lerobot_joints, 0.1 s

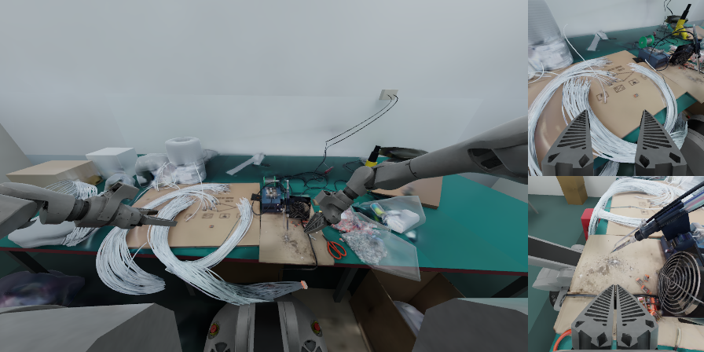R joints 40 -51 -152 -82 58 15 49, 349 -190 45, -3 57 -82, 100 5 0, 1. L joints 96 54 -43 -119 -25 59 -57, 333 419 144, 61 -36 -71, -50 -87 0, 119. Base. Camera -129 24 586, 88 -2 -47, -2 -100 1
{"right_j1.pos": 40.3, "right_j2.pos": -51.4, "right_j3.pos": -151.7, "right_j4.pos": -82.3, "right_j5.pos": 58.1, "right_j6.pos": 14.8, "right_j7.pos": 49.3, "right_grip.pos": 1, "left_j1.pos": 96.0, "left_j2.pos": 53.5, "left_j3.pos": -43.1, "left_j4.pos": -118.7, "left_j5.pos": -24.9, "left_j6.pos": 59.2, "left_j7.pos": -56.7, "left_grip.pos": 99, "forward.pos": 0.0, "left.pos": 0.0, "turn_left.pos": 0.0}

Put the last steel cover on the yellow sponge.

{"right_j1.pos": 40.9, "right_j2.pos": -51.7, "right_j3.pos": -152.0, "right_j4.pos": -82.7, "right_j5.pos": 58.5, "right_j6.pos": 14.3, "right_j7.pos": 49.5, "right_grip.pos": 0, "left_j1.pos": 96.0, "left_j2.pos": 53.5, "left_j3.pos": -43.1, "left_j4.pos": -118.7, "left_j5.pos": -24.9, "left_j6.pos": 59.2, "left_j7.pos": -56.7, "left_grip.pos": 99, "forward.pos": 0.0, "left.pos": 0.0, "turn_left.pos": 0.0}
